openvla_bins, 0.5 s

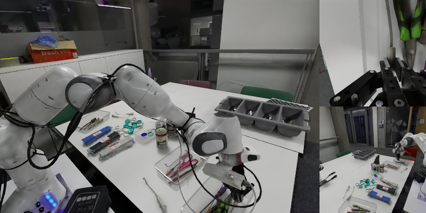R 299 350 600, 23 95 21, -61 -2 79, 14. Camera 627, -7 -91 -41

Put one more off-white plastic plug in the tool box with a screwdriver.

128 128 128 128 128 128 1
